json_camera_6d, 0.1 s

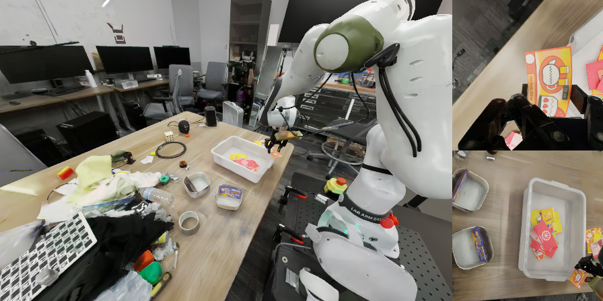R 300 7 941, -2 81 59, -98 8 -16, 58. Camera 657, 3 -81 -59
{"arm": {"position": [0.300, 0.007, 0.941], "rotation": [0.175, 0.582, -0.794, -0.984, 0.084, -0.156], "gripper": 0.058}}

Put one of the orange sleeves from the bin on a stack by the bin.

{"arm": {"position": [0.297, 0.004, 0.940], "rotation": [0.151, 0.584, -0.798, -0.988, 0.063, -0.141], "gripper": 0.046}}
